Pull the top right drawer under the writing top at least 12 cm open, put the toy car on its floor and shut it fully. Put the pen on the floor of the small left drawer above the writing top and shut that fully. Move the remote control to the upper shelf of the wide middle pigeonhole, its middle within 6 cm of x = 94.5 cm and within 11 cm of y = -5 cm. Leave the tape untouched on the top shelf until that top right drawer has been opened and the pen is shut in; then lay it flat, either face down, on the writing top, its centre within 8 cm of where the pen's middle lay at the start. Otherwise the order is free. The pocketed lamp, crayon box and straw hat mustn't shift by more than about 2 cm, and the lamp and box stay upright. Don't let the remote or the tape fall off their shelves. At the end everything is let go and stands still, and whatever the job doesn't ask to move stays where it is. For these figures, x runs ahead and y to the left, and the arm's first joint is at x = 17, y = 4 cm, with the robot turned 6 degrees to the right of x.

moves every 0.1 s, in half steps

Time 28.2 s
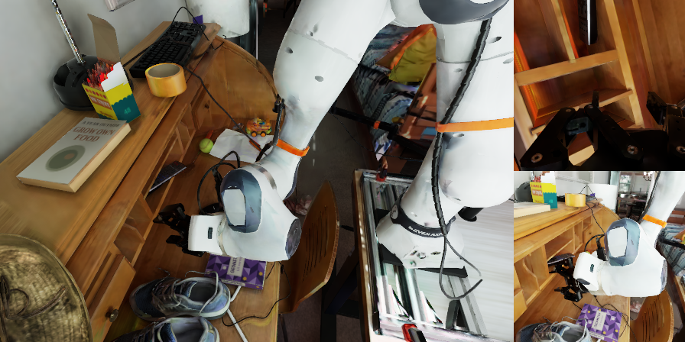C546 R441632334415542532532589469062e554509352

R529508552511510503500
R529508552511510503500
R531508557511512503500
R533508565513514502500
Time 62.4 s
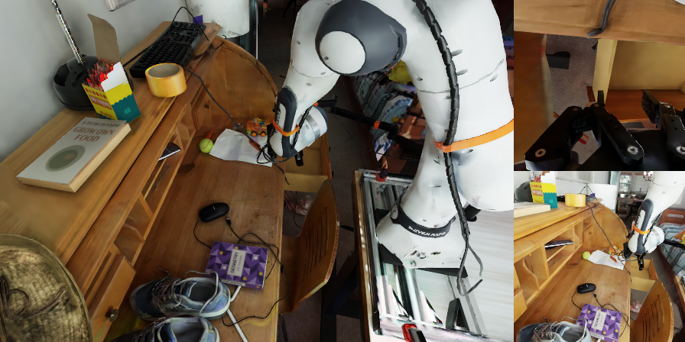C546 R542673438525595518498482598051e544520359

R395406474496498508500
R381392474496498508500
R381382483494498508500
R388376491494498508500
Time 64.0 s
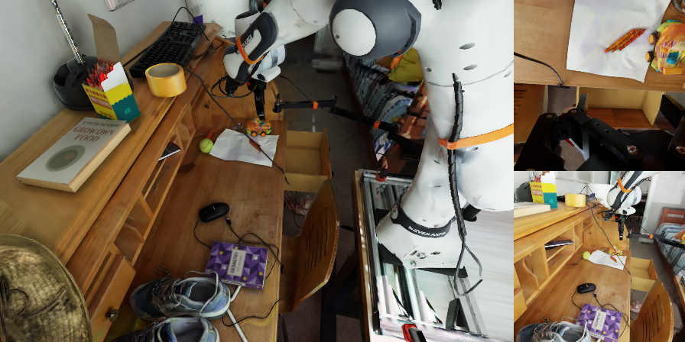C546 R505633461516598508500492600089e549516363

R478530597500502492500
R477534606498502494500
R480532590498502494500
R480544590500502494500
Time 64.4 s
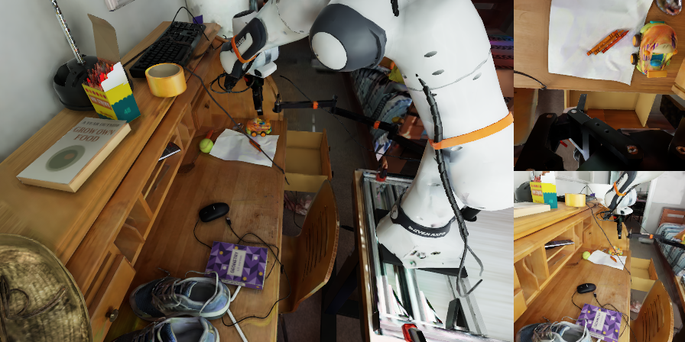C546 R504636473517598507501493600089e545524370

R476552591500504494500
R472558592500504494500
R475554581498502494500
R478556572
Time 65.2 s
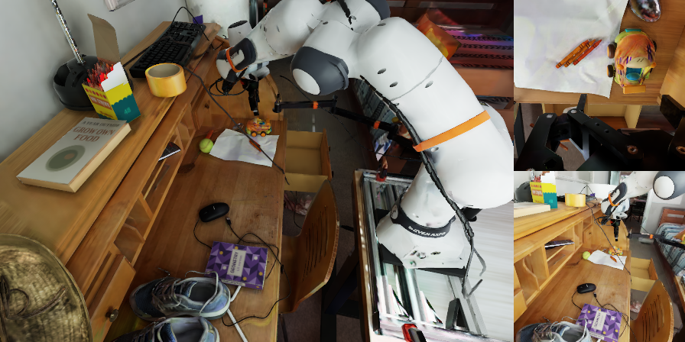C546 R500647488520598507502493600089e540542383

R484534534
R486532529499504498500
R487530527
R487530527
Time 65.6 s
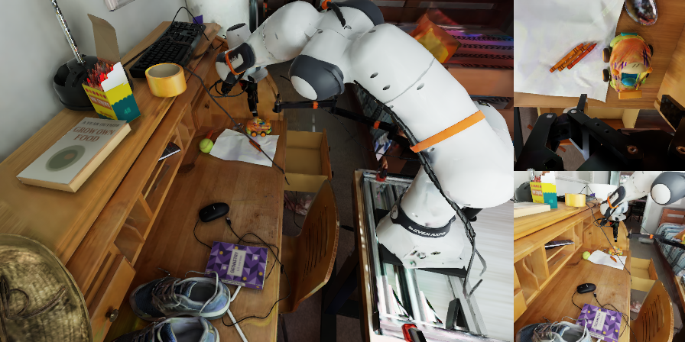C546 R499650491520598507502493600089e540546386

R489530526
R491526524499506498500
R491522519499506498500
R492520515501506497500
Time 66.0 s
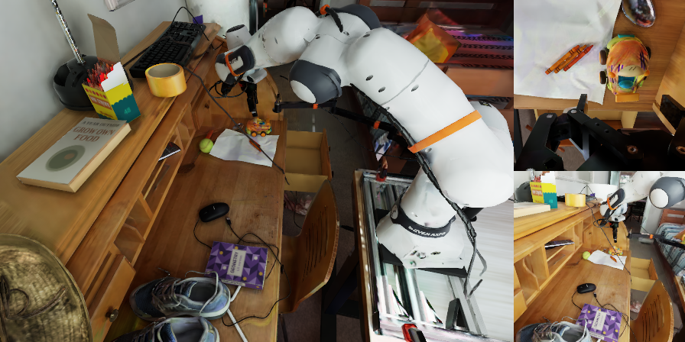C546 R499652493521598506502493600089e540549388

R492518513501506497500
R493516511501506497500
R495514510500506500500
R495512510
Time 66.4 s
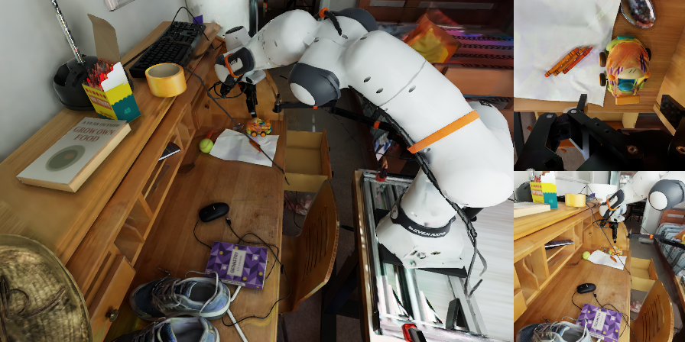C546 R498653493521598506504493600089e540551389

R497508509
R497502505
R497498503
R497496499
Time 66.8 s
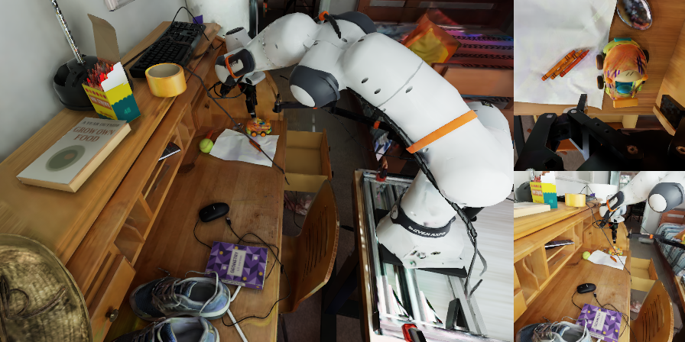C546 R497654494521598506505493600089e541552390

R499496498
R503498497
R506498498
R506498498
R506498498
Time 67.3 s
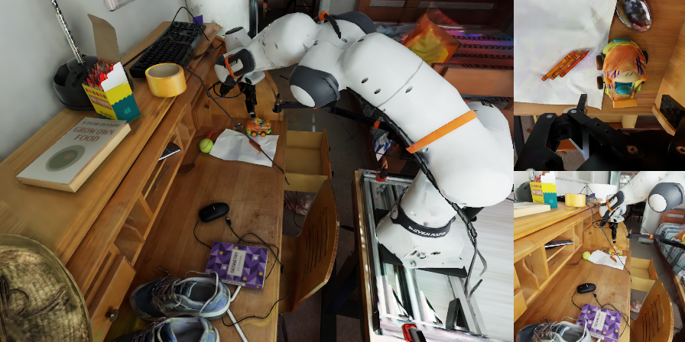C546 R497654494521598506504493600089e541552390

R503498497
R503498497
R503500497
R503500497
R501498497
R501498497
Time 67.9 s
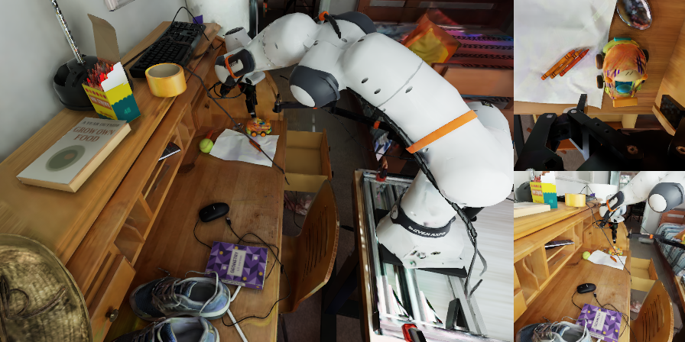C546 R498654494521598506504493600089e541553390

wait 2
R499496498
R499496498
R502518506
R507540515497498499500
R507560521
R508576531496496499500
R502564533
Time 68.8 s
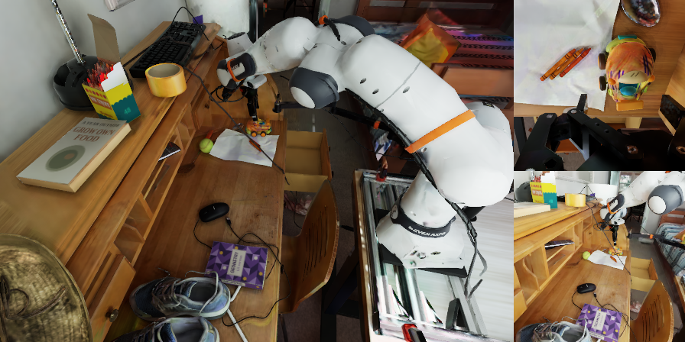C546 R500660494522598503505495600089e541555392

R498564534497494499500
R494558529496492499500
R493556525496492501500
R492544521496492501500
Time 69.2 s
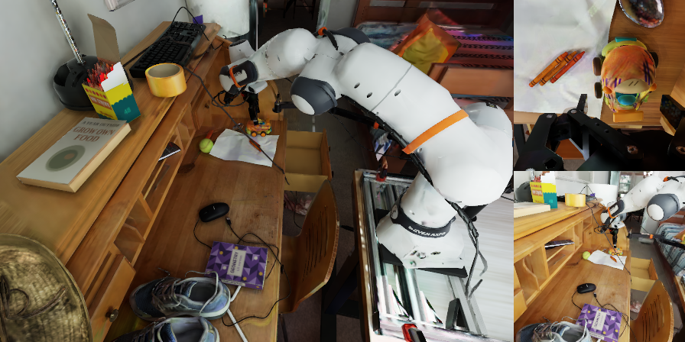C546 R501666497522598502505497600089e543562396

R495542518496492501500
R495538516496492501500
R496536514496492501500
R496536514496492501500
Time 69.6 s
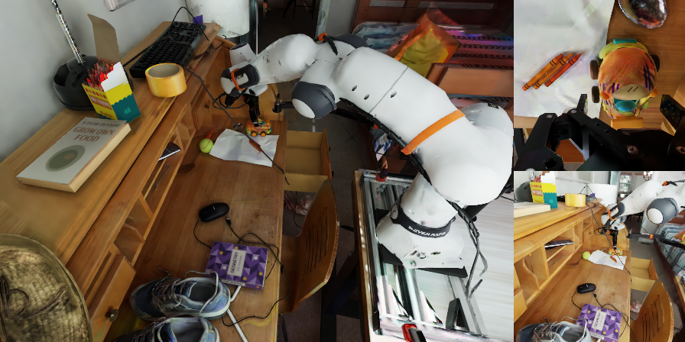C546 R501670498522598501504498600089e544566398

R498536513496490501500
R497538511496490501500
R497536511496492501500
R497530509496492501500
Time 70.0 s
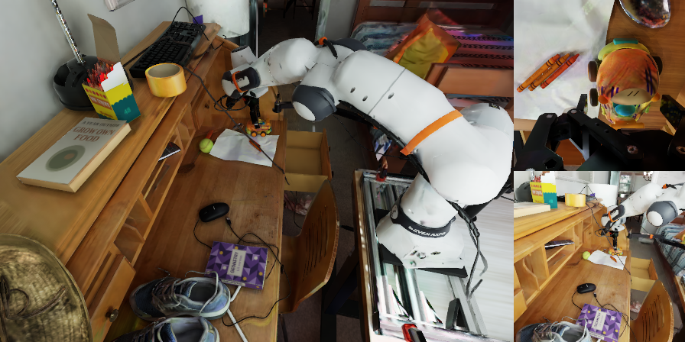C546 R502672498522598501503499600089e545568399

R494524508496492501500
R494520508496492501500
R494518506496494501500
R494518506498494501500
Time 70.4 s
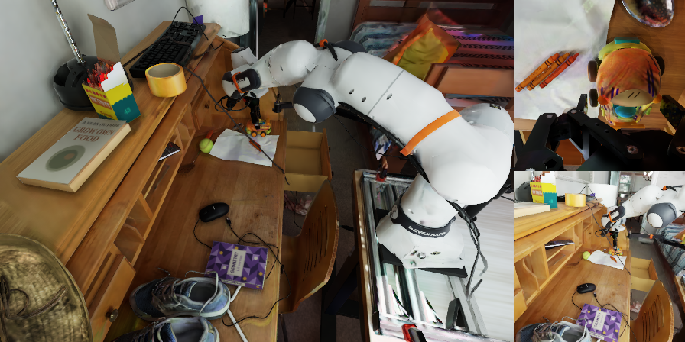C546 R502674498522597499503500600089e546570400

R490516509499494503500
R486508509501494504500
R483498505
R482490503
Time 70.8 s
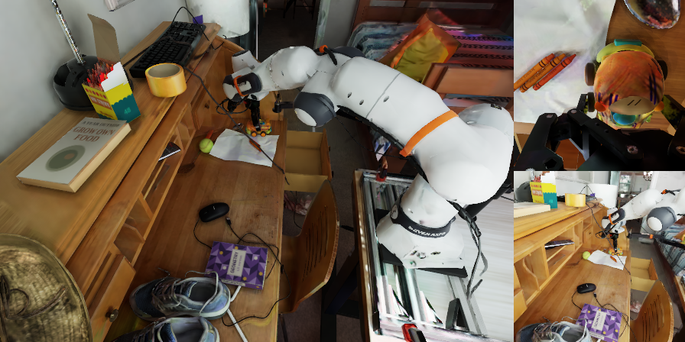C546 R502676499522598500500500600089e547573401

R488488502
R494492500
hold
R506498498
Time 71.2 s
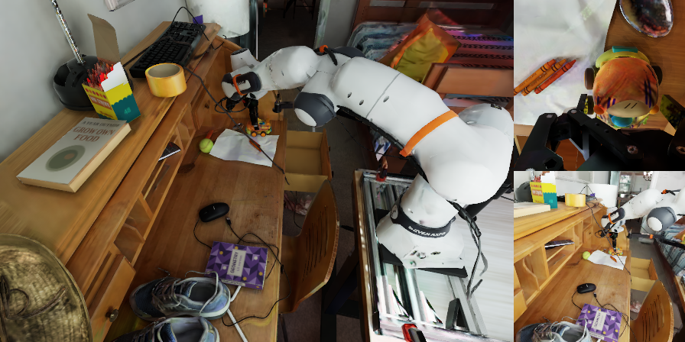C546 R500675499521598500500500600089e547574401

R506498498
R506498498
R506498498
R506498498
R504498499
hold
R499496498
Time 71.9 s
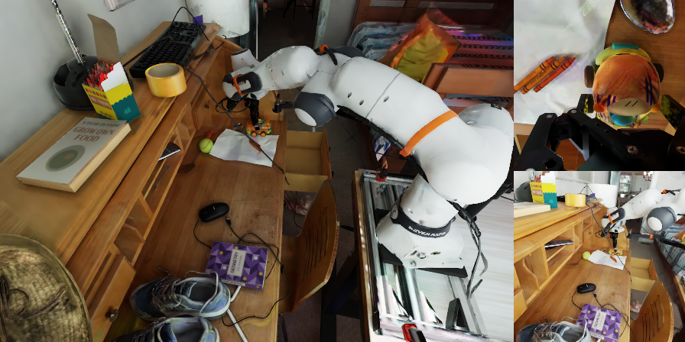C546 R501676499521598500500500600089e546573401

R497496499
hold
hold
hold
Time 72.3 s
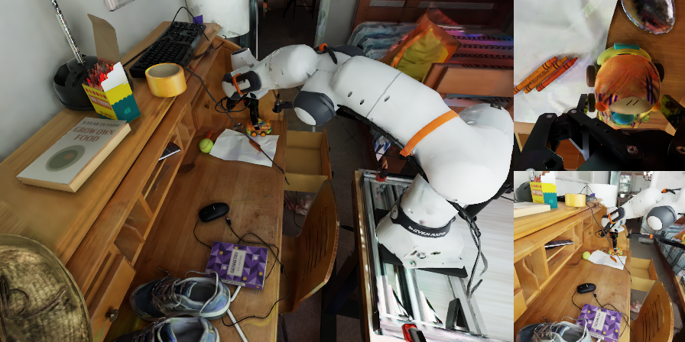C546 R501675499521598500500500600089e546572400

hold
R499502504
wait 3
R501506502
R501510504
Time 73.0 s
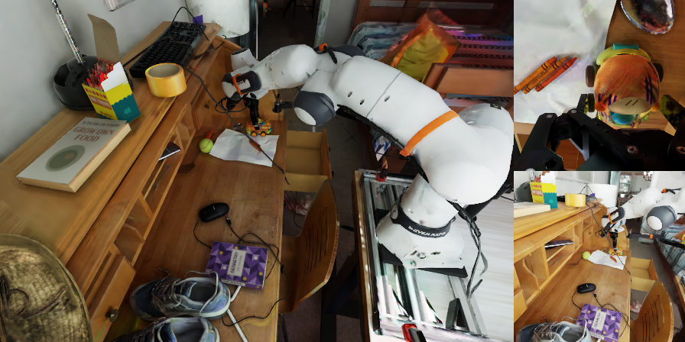C546 R501675499521598500500500600089e546572400

R501510502500500500460
R499510503500500500460
R499510503500500500460
R499510503500500500460
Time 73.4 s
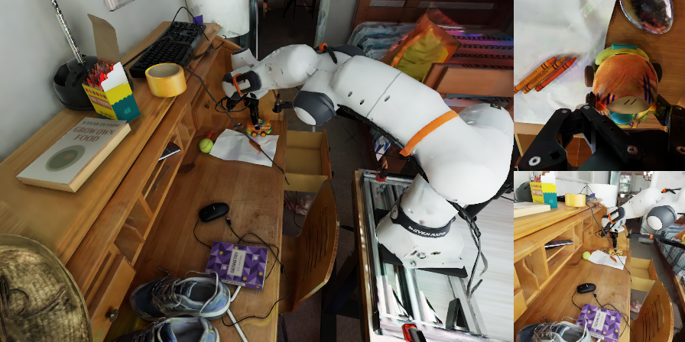C546 R501675499521598500500500600068e546572400

R501512502500500500460
R501512502500500500460
R501512502500500500460
R501512502
R501512502
R501510502
R501510502
R498484501
R497460497503500501490
R495418489505500503490
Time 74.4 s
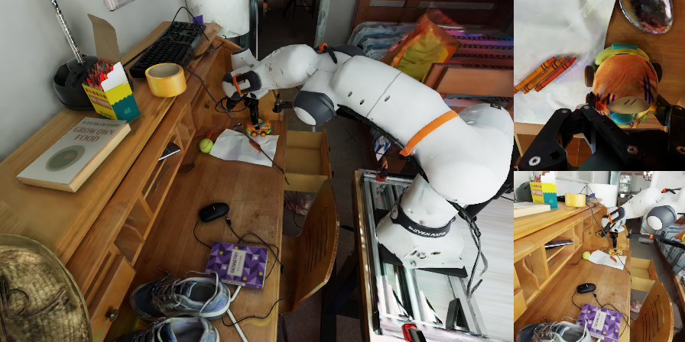C546 R501674500521598501500499600068e546571400

R493378479506498506490
R491348450504496507490
R493334423500494508490
R501374422498496507490
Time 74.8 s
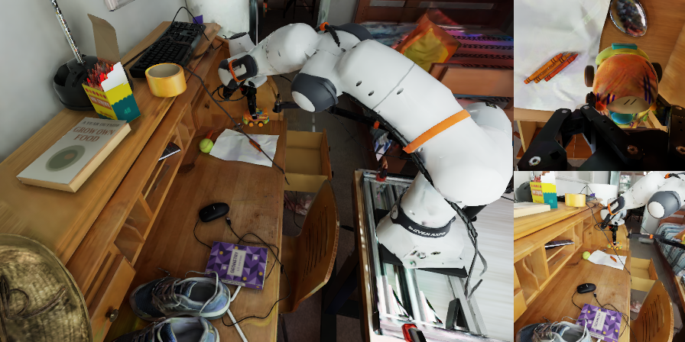C546 R497657498517598506497494600068e543557394

R504396398494492508490
R507412381492488509490
R502404367490480514490
R496388359490474520490
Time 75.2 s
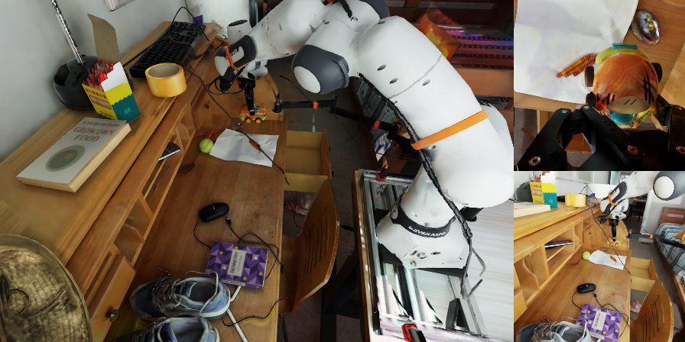C546 R494646487512599505491496599068e542540384

R502406386490480516490
R502398386492478521490
R500392385491472526490
R501388370493464530490
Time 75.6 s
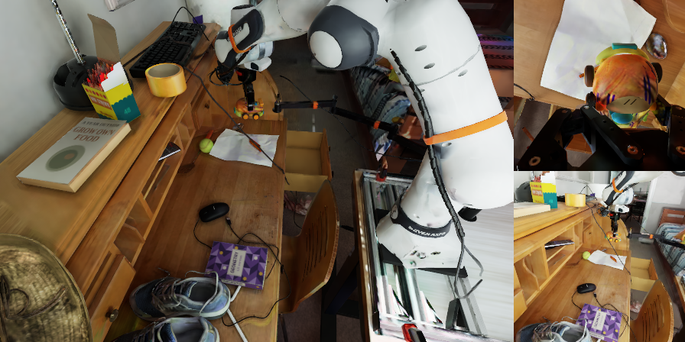C546 R491633475502600504479496598068e547525376

R505412387491472524490
R509410376491470524490
R522430376494468521490
R531444371495466518490
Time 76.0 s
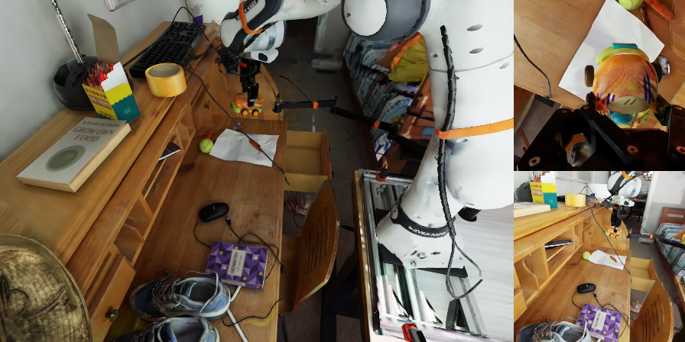C546 R490622463492600501465496594068e557512369

R540454368498464515490
R538466394499474509490
R547476395500474506490
R553484395501472504490
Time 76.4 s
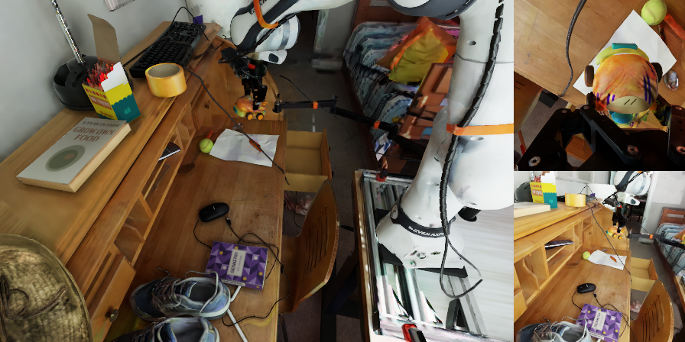C546 R494618451487599500454495589068e567504363

R556490399503470503490
R564500398504468501490
R574510401506466500490
R569512413506470500490
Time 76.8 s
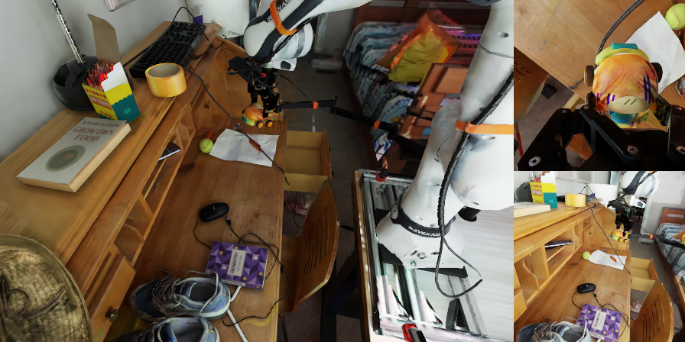C546 R502621441489599501442493581068e575499360

R573522427508470500490
R575532439510468499490
R572536448510470499490
R575544464511472496490
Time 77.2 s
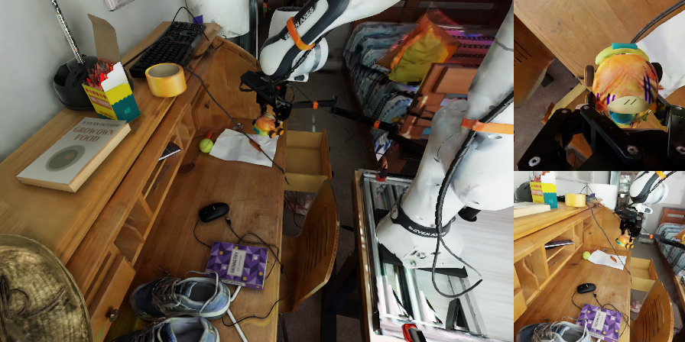C546 R511627436490599505432490573068e581497358

R577550478511472496490
R579554490513474496490
R577558499515474493490
R574562508514476491490
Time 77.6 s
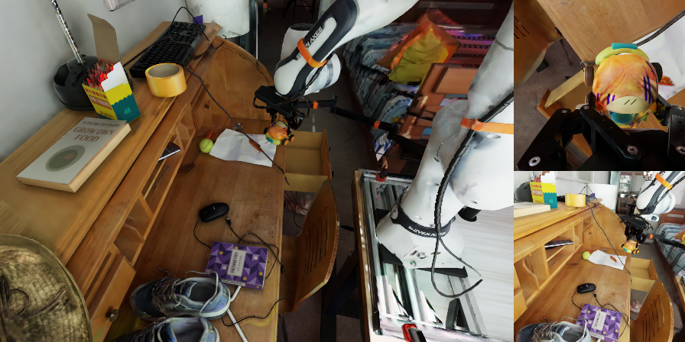C546 R522635437492599510424487564068e581497359

R571568513514476491490
R551552509510482493490
R550554512512482492490
R547558515512482492490
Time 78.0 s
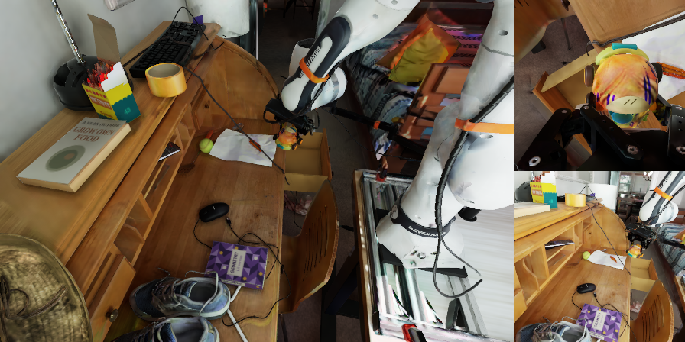C546 R531644441495598517418487556068e576499362

R552566517514480491490
R540554508510486493490
R539558511512486490490
R538560515513484489490
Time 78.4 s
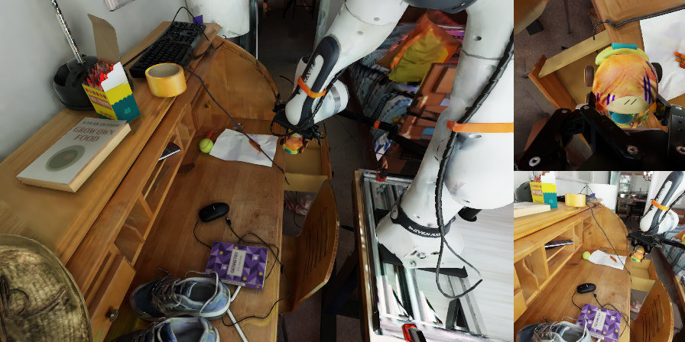C546 R537653445499597523414487550068e569504366

R544568520515480487490
R536556514512484490490
R536560516513484488490
R536562520514484485490
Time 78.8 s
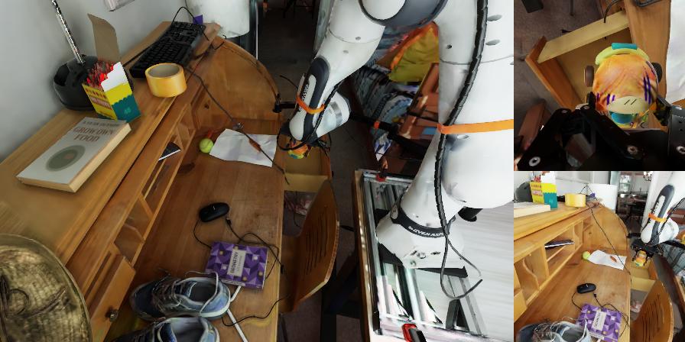C546 R544662449504595530411489544068e561510371

R536568528517480482490
R526554523514484485490
R526558530515482483490
R528560535519482479490
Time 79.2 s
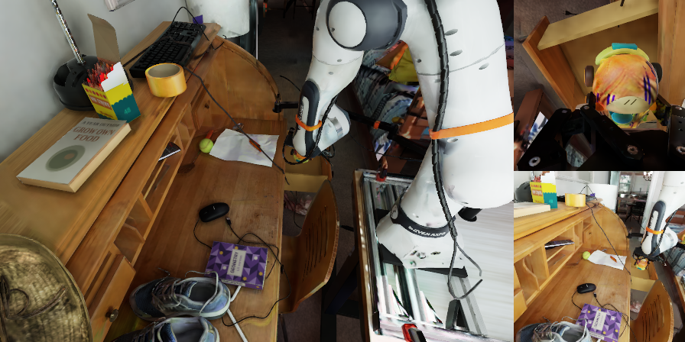C546 R550671453509592538407494537068e551520375

R529564539521480479490
R529574539518480478490
R527582540517480480490
R526586542515480481490
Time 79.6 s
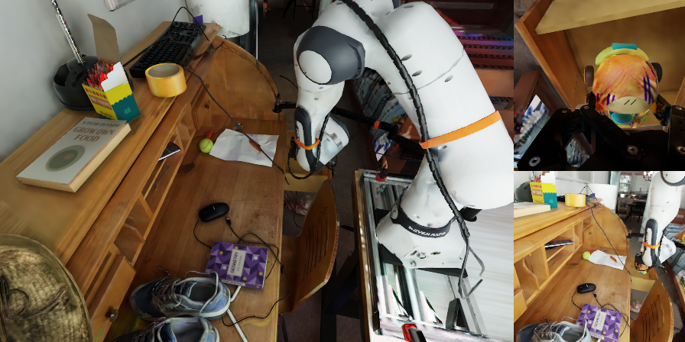C546 R555682458515588546404501529068e540535377

R515562535511486488490
R508566527502486493490
R501570523495486497490
R498582520488484502490
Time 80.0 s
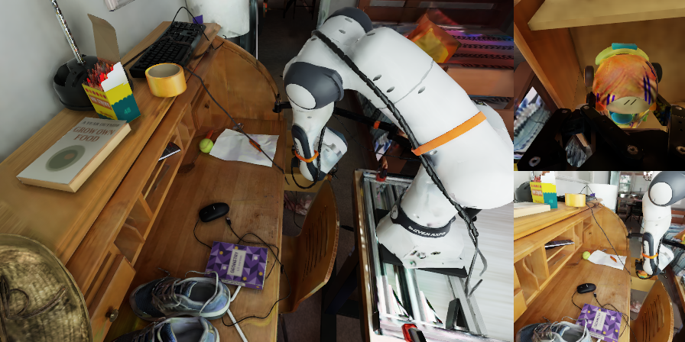C546 R558693461517586547403507523068e536548381

R494564514489488504490
R490564509483488507490
R484560503478486511490
R479556498476486512490
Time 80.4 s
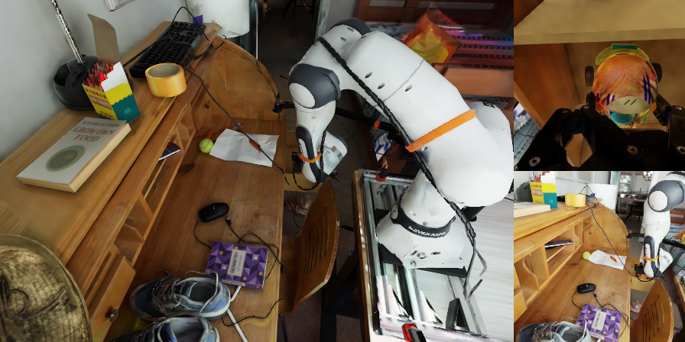C546 R558705462513590541402506518068e541554391

R481546500478488511490
R483536499478490509490
R481530493479492507490
R481524491480492504490
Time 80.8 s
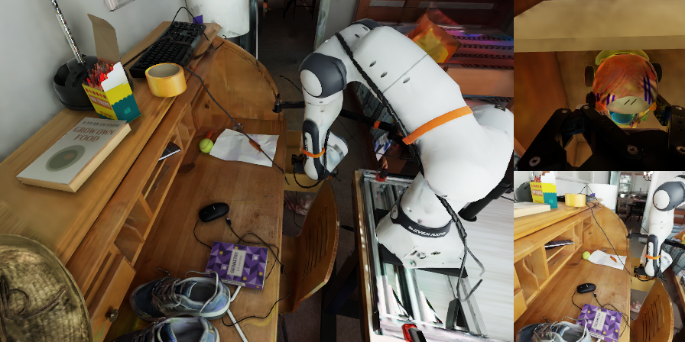C546 R557712463507594533401502514068e550556401

R482518491482492503490
R482514489482492503490
R484514488484492503490
R486512490484492503490
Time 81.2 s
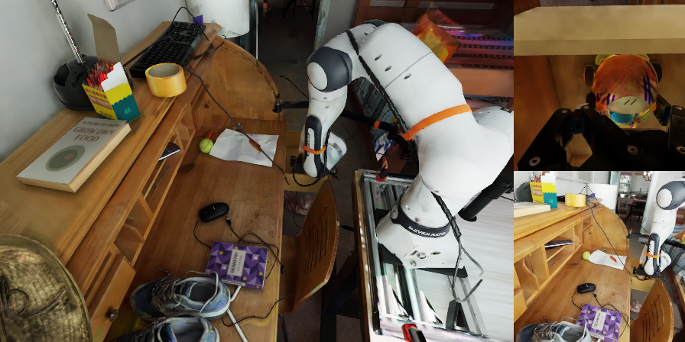C546 R556715462504596527401501513068e556556406

R489510491486494502490
R490506488488494502490
R488506483489494499490
R490504480489494499490
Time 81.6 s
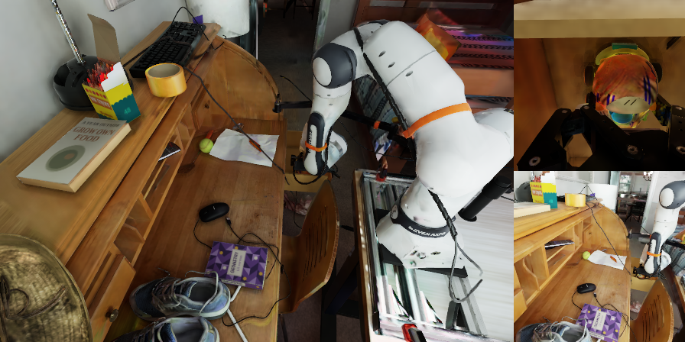C546 R556715464502597526401499512068e559556408

R488504476491494499490
R488504476491494499490
R488504476491494499490
R488504476491494499490
R488504476491496499490
R488504476491496499490
R488504476491496499490
R488504476491496499516
